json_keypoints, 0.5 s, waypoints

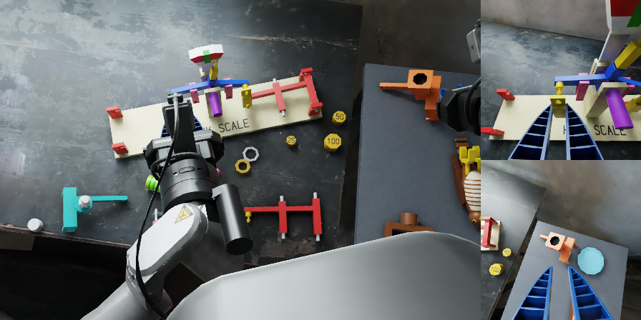R 358 -384 173, 56 -10 -82, -4 -100 9, 22. L 451 36 86, 87 -2 -50, -2 -100 1, 16. Camera 126 7 869, 28 -7 -96, -23 -97 0
{"right": {"points": [291.3, -372.3, 271.4, 359.2, -363.2, 170.7, 357.5, -404.6, 174.5]}, "left": {"points": [346.7, 38.2, 145.4, 450.4, 17.8, 85.7, 451.0, 54.1, 85.5]}}

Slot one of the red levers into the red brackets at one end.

{"right": {"points": [291.4, -372.2, 271.4, 359.2, -363.4, 170.7, 357.5, -404.4, 174.4]}, "left": {"points": [349.3, 37.5, 145.6, 453.2, 25.2, 86.1, 453.7, 45.2, 86.1]}}
